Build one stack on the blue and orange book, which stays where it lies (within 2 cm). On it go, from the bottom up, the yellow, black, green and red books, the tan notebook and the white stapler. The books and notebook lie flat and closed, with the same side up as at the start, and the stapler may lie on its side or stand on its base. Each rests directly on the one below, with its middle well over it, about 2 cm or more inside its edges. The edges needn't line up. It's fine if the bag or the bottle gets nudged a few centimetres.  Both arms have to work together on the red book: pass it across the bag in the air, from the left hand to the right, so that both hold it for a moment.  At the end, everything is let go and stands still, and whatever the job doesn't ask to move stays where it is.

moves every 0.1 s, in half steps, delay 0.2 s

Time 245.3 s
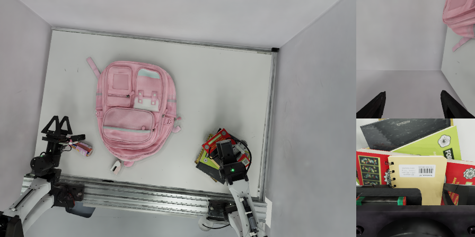C587 R554771221509599507429501571095 L383745265520497598500600503078

hold
hold
R500494500
R499488498
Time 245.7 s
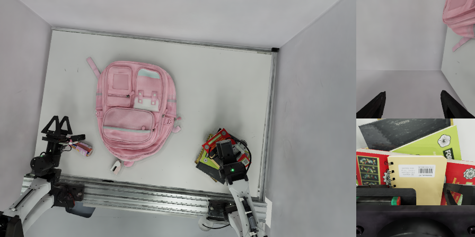C587 R554771221509599508429501571095 L383745265520497598500600503078

R499468498
R499446498
R500412500
R501382502
R501404496
R504440484
R506476476493500496500
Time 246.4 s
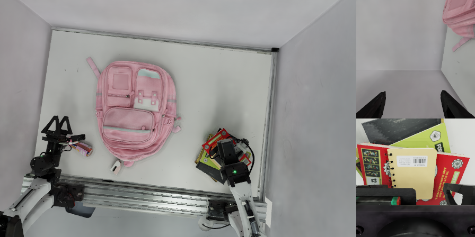C587 R553761224509599511429499571095 L383745265520497598500600503078

R505484480493500498500
R503484487
R502484493
R501484498
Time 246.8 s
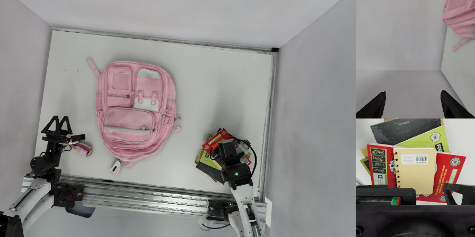C587 R553758222509599508429501571095 L383745265520497598500600503078

R500484500
R501488502
R500494500
hold
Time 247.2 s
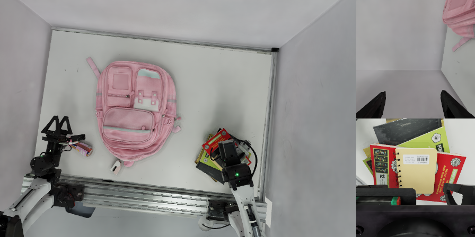C587 R554756221510599507429502571095 L383745265520497598500600503078

hold
hold
hold
hold
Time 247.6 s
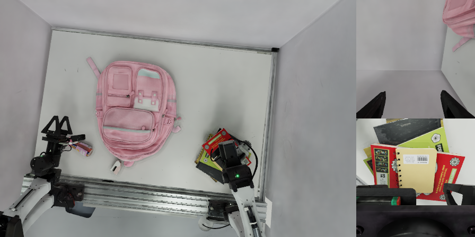C587 R553756221509599508429501571095 L383745265520497598500600503078

R487498512499486498500
R471494523499470498500
R455492533499454498500
R451496539496444499500
R448504537493440498500
R448506536493440498500
R441506533493438498495
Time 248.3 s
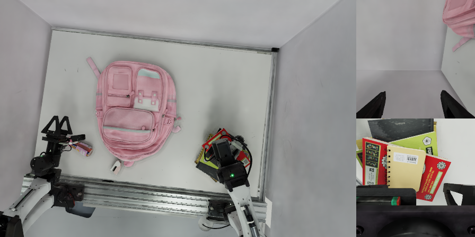C587 R546753226508599512416500554095 L383745265520497598500600503078

R438506530494436500495
R435508529494436500495
R435510527492436500500
R432510525492436500500
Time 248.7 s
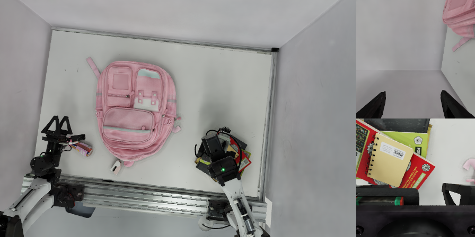C587 R538752231506599514404502529090 L383745265520497598500600503078

R430510524492436500500
R428514518494436500500
R428514516494434500500
R427516514494434500500
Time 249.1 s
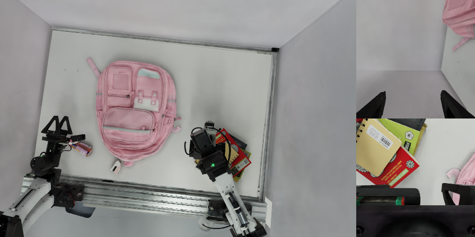C587 R528751235503599515400503502089 L383745265520497598500600503078

R426516517494436500500
R425518513494436500495
R424518509494436500495
R423520505494434500495
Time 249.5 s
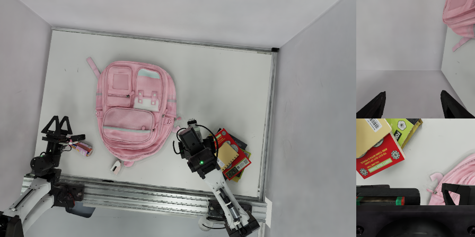C587 R518751238500599516404504474088 L383745265520497598500600503078

R422520503496434499500
R421522501496436499500
R421524501496436499500
R421526499496436501500
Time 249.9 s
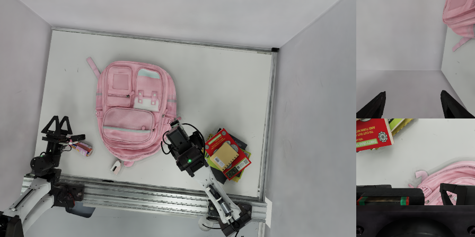C587 R508751239497599516413505451083 L383745265520497598500600503078

R420526498496436501500
R419528494496436501495
R417526492498434501495
R416528488498434501500
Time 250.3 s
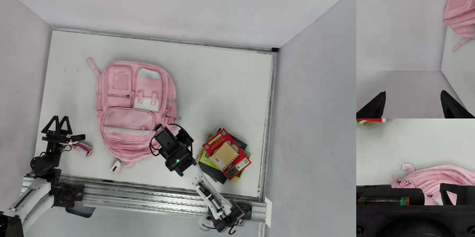C587 R498753239494599516430507429082 L383745265520497598500600503078

R417530484498434499500
R418530482498434501500
R419532479498436501500
R421534477496436499500
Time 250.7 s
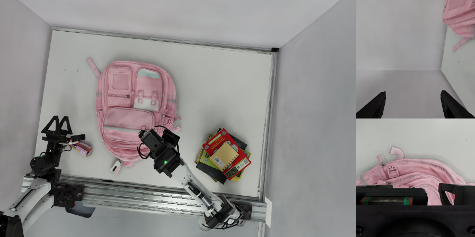C587 R484754237489598516456510411079 L383745265520497598500600503078

R419534477498436501500
R418536473498434501495
R422538466498434499495
R421536464498434501495
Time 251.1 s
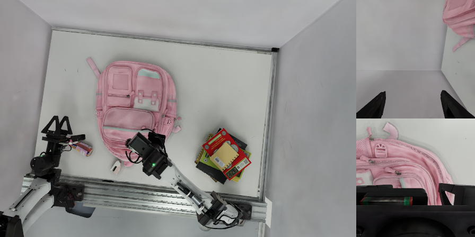C587 R474756234486598515482512402077 L383745265520497598500600503078

R421536464498436501500
R424540459498436501500
R426540459498436501500
R429542454498434501500
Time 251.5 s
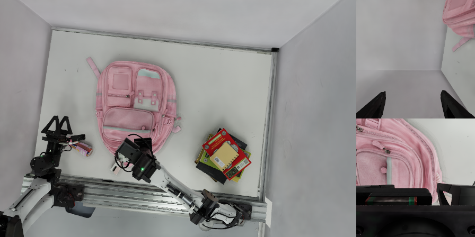C587 R462759229482598513510515402072 L383745265520497598500600503078

R428542452500434500500
R430546449500434500500
R428552445500434500500
R432558442498434501495
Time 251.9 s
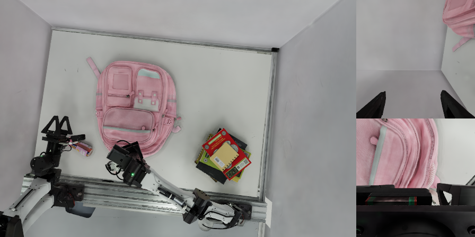C587 R454761224480597511534518408072 L383745265520497598500600503078

R434564442499436502495
R432564442501436504495
R428562443502436506500
R433566446502440506500
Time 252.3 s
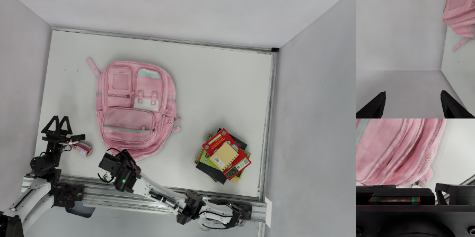C587 R446766216478597508558519421068 L383745265520497598500600503078

R438568449499444504500
R449554460500454506500
R458542470498464507500
R464542483498474507500
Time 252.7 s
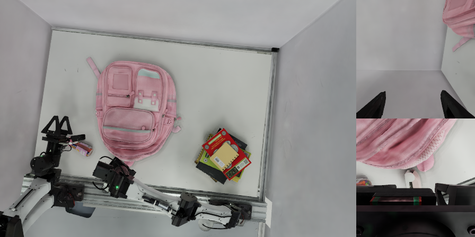C587 R438773208477597505576521439066 L383745265520497598500600503078

R470550490495482505500
R471564492493488504500
R471572492493490504500
R472582489492490502500
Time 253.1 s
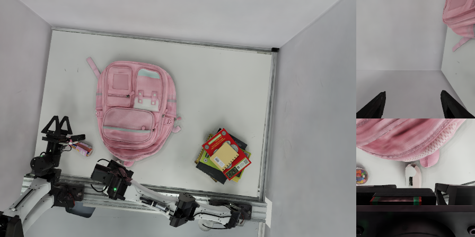C587 R435775206475597505581524447066 L383745265520497598500600503078

R476588488492492500500
R478576488492492500500
R480570489492492500500
R482562488492492502500
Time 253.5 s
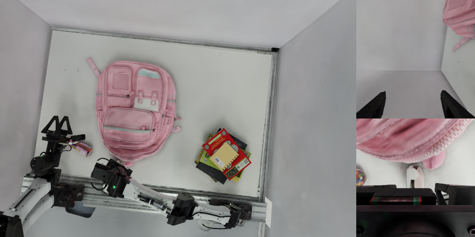C587 R433781206474597505582524448066 L383745265520497598500600503078

R483560490492492502500
R484560488492492502500
R486552487492492500500
R488554487492492500500
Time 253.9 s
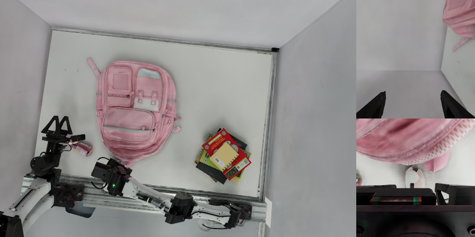C587 R431785207474596505582525448066 L383745265520497598500600503078

R488556487492492500500
R486554487492494500500
R488548487492494500500
R490548486492494500500
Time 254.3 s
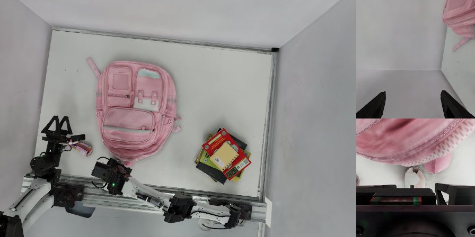C587 R431787207474596505582525448066 L383745265520497598500600503078

R490540488492494500500
R490534488492494502500
R493534490492494502500
R493534490492494502500
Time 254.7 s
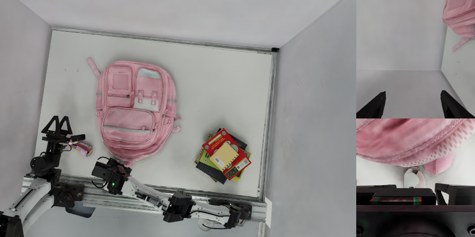C587 R431789206474597504582524448066 L383745265520497598500600503078

R495532489492494500500
R497524490494494500500
R498516494
hold
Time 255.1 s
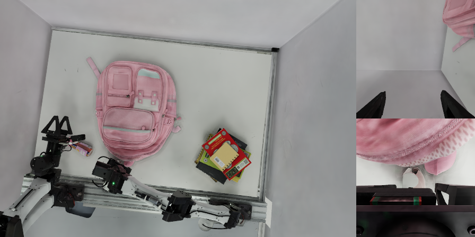C587 R430792205474596502583523449066 L383745265520497598500600503078

R498496501
R498496501
R498496501
R498496501
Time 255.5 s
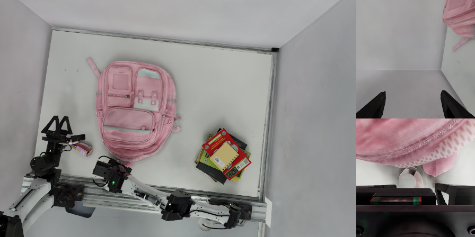C587 R430794205474597501584523450066 L383745265520497598500600503078

hold
hold
hold
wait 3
R503498503
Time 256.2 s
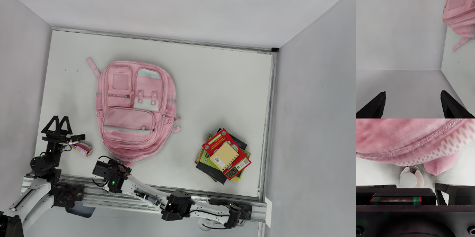C587 R429794204473596500584523450066 L383745265520497598500600503078

R503498503
R503500503501502498495
R502502501502502499495
R503504503502502499494
R503506503501502498494
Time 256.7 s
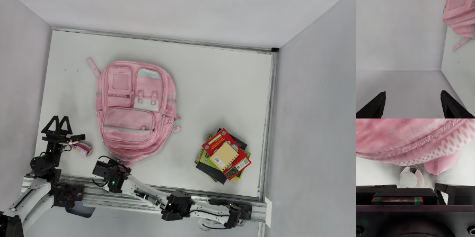C587 R429794204473596499584523450062 L383745265520497598500600503078

R503504503501502498494
R503504503501502498494
R503504503501502498494
R503504503501502498494
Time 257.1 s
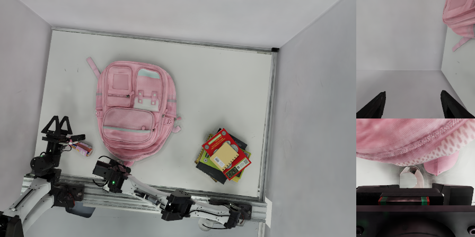C587 R429794204473596499584523450054 L383745265520497598500600503078

R503502503502502499494
R503502503502502499494
R503500503502502499494
R502500501502500499494
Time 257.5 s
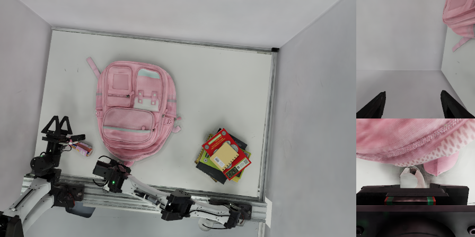C587 R429794205473596500584523450046 L383745265520497598500600503078

R502502499500500500494
R502500499500500500494
R502500499500500500494
R502498499500500500495
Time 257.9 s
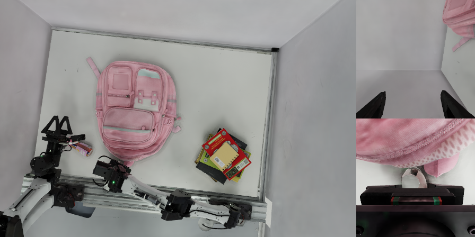C587 R429794205473596500584523450040 L383745265520497598500600503078

R502500499500500500495
R502498499499500498507
hold
hold
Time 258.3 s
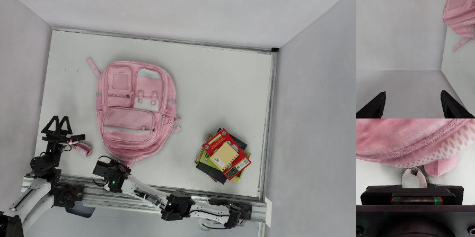C587 R429794205473596500583524450039 L383745265520497598500600503078

hold
hold
hold
hold
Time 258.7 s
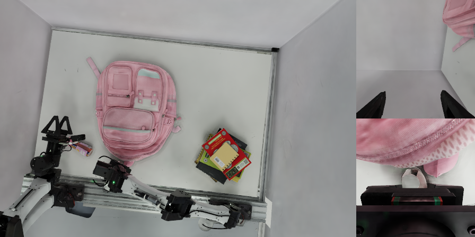C587 R430794205474597500584523450039 L383745265520497598500600503078

R496498501
R494498502
R496498501
R496500501
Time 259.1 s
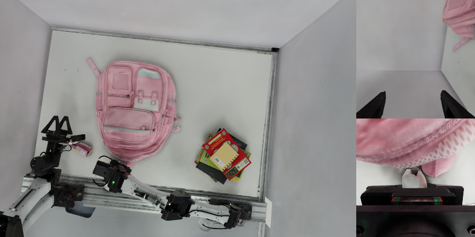C587 R430794205475597500584522450039 L383745265520497598500600503078

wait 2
R498496501
R500494500
R504488499
R506482498
R512474497
R515466496
R515466496
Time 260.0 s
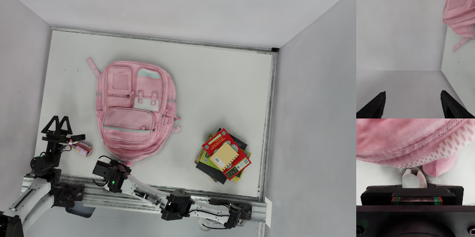C587 R430794205475597500584522450039 L383745265520497598500600503078

R512466497
R506466498
R505466496
R506466498
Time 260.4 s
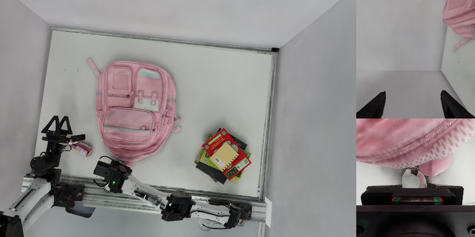C587 R431794204475597500584521450039 L383745265520497598500600503078

R504466499
R498468501
R496476501
R498490501
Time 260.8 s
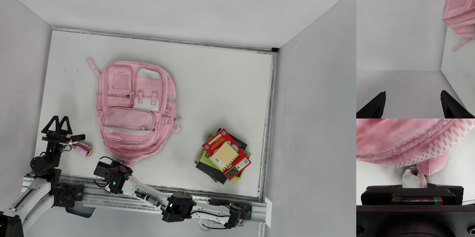C587 R432791204475597500584522450039 L383745265520497598500600503078

hold
R500504500
R498504501
R498504501
